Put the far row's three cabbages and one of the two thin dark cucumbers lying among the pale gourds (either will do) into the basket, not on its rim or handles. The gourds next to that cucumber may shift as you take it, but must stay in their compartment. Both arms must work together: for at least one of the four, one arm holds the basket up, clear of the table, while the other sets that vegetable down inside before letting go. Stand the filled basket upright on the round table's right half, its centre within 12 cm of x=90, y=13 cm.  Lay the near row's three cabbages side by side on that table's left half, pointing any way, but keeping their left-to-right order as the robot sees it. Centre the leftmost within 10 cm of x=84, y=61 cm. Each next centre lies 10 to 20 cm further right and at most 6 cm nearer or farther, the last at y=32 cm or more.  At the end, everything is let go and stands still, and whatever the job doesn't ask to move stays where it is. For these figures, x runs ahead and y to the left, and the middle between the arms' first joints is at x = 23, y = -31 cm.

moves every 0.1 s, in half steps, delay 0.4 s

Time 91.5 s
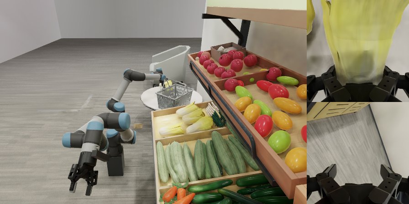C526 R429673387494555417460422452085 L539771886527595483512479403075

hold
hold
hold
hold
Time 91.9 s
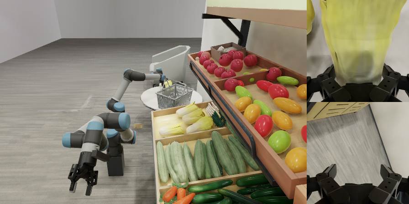C526 R429673387494555417460422452085 L539771886527595483512479403085

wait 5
L489456504
L478412511
L469384491502500499500
L466388468506500498500
L465398432509502496500
L466404417509502496500
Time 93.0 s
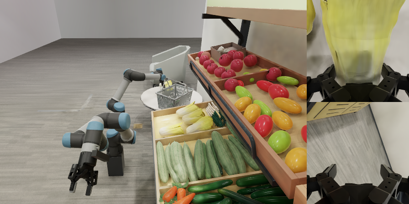C526 R429673387494555417460422452085 L538768886527595483512479403085

L467408403509502496500
L465408404511502496500
L467408403512502498500
L467410403512502498500
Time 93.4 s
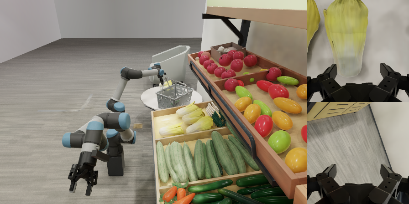C526 R429673387494555417460422452085 L532750879527595486512482402085

L467410403510502498500
L465412404511502496500
L465412404511502496500
L464414402511502496500
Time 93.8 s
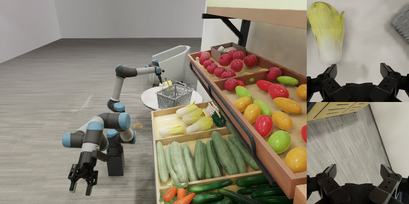C526 R429673387494555417460422452085 L526735863529595492510488401085

L464412402509502496500
L464414402509502496500
L464414402509502496500
L464414402512502498500
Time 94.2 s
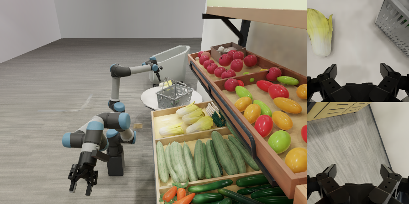C526 R429673387494555417460422452085 L520720846530595498509495401085

L464414402512502498500
L464414402510502498500
L462416403509502496500
L462414403509502496500
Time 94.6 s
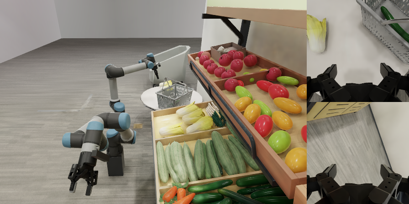C526 R429673387494555417460422452085 L514705829532595503508501400085

L463414405511502496500
L463414405509504496500
L476444438506502498500
L487472471
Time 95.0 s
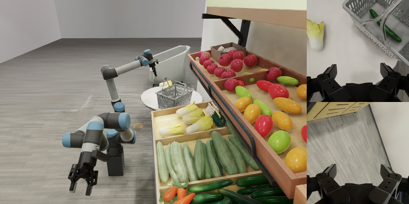C526 R429673387494555417460422452085 L508690812534594509507507400085

L497496499
L497496499
L497496499
L497496499
